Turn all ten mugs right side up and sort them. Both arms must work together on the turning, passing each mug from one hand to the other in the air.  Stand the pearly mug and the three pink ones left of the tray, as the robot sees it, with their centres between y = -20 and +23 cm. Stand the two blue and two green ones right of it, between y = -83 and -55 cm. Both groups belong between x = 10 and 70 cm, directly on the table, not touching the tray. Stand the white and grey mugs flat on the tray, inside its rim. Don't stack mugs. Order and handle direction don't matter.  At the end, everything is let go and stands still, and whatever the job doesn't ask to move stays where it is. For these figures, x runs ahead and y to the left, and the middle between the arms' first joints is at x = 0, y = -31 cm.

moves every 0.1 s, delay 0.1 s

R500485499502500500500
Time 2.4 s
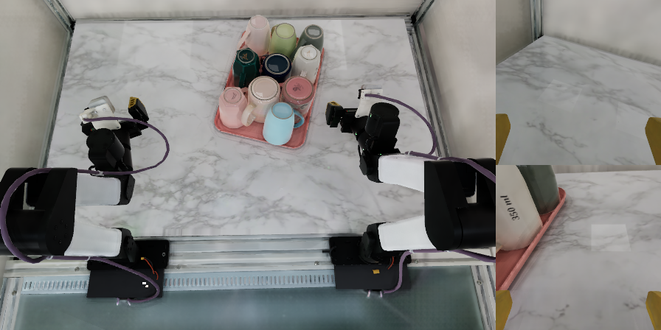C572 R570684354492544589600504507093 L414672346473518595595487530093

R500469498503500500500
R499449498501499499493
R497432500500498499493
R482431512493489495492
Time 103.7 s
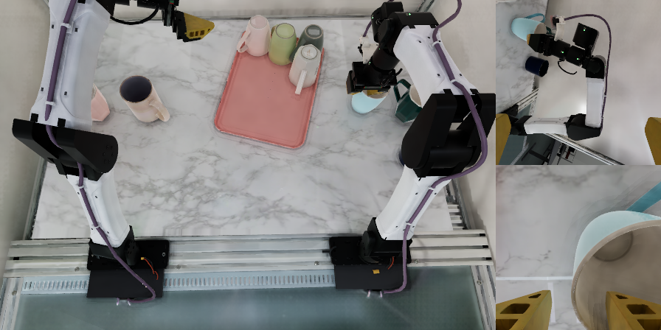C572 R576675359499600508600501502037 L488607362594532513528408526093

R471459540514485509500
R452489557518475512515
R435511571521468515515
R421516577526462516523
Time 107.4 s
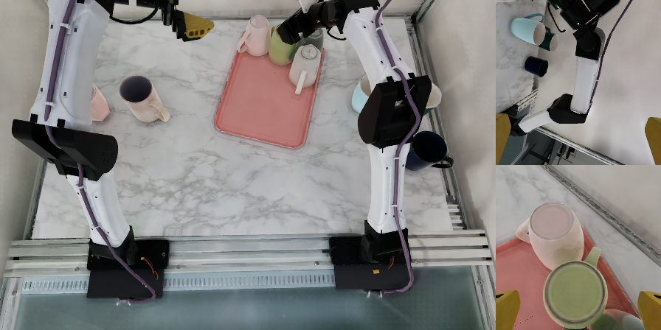C572 R528665406447568550567499574082 L488606362594532513528407526093

R493542505494502499500
R494540507495502499500
R495535508497502499500
R498524507498503500500
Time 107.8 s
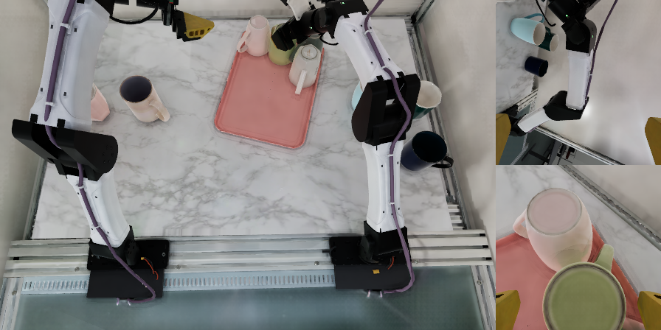C572 R524674406446571546566501575082 L488606362594532513528407526093

R501514506499503500500
R503510505499503500500
R503511504499504500500
R503511504499503500500
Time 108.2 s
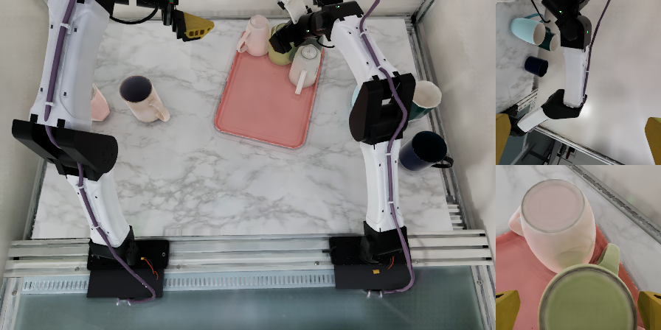C572 R523676407446571545565501576082 L488606362594532513528407526093

R503511503498503500500
R504513502497503499500
R504513501497503499500
R504512501497503499500
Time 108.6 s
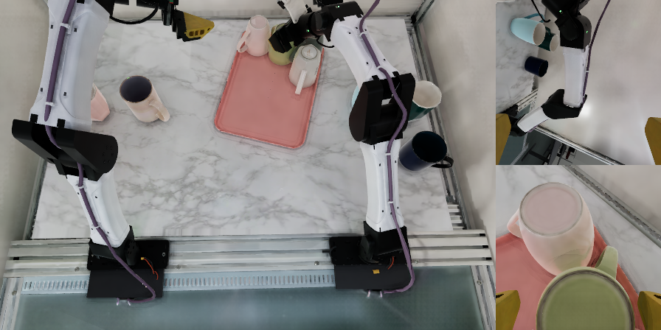C572 R523677407446571546566501575082 L488606362594532513528407526093

R503509501498503499500
R503508500498503499500
R503508500498502499500
R503508498
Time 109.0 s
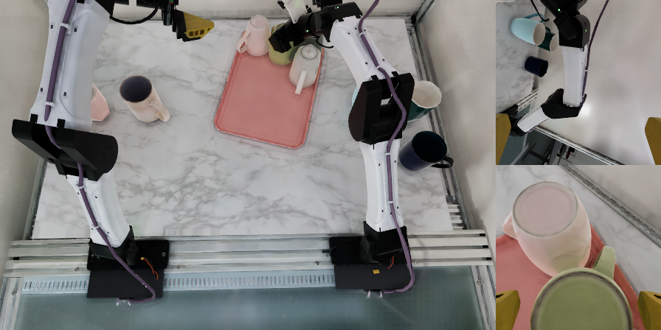C572 R523677408447570547567501574082 L488606362594532513528407526093

R502508498
R502508497
R502508497
R502508497
